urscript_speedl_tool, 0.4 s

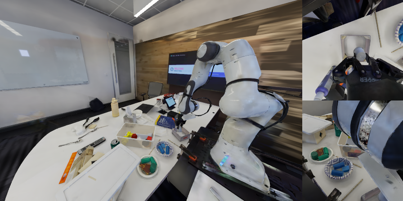R 307 551 739, 1 100 -2, -92 0 -39, 41. Camera 649, 1 34 94, 100 -3 0

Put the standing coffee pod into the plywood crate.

speedl(in_tool([-0.012, 0.011, 0.055, 0.00, 0.00, 0.00]), a=5)
rq_move(250)
